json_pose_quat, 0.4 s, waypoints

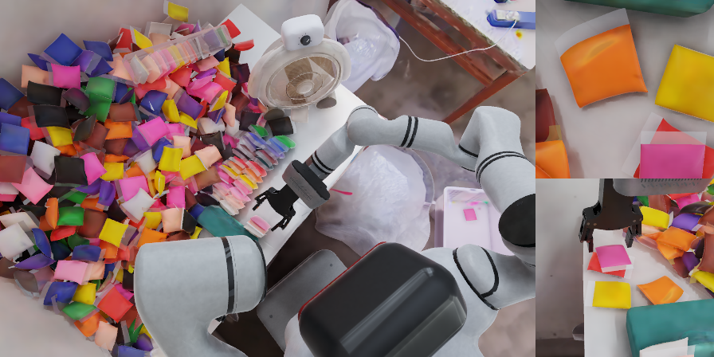R 271 -25 75, -1 73 -69, 99 9 8, 63. L 186 221 41, -9 23 -97, -93 -36 0, 63. Camera 180 42 849, 21 -16 -97, -61 -79 0
{"right": {"position": [0.271, -0.025, 0.075], "rotation": [0.264, -0.608, -0.688, -0.294], "gripper": 0.063}, "left": {"position": [0.186, 0.221, 0.041], "rotation": [0.069, -0.819, 0.561, 0.103], "gripper": 0.063}}

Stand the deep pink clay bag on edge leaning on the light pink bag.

{"right": {"position": [0.266, -0.063, 0.106], "rotation": [0.335, -0.624, -0.525, -0.471], "gripper": 0.064}, "left": {"position": [0.186, 0.222, 0.027], "rotation": [0.068, -0.819, 0.561, 0.103], "gripper": 0.064}}
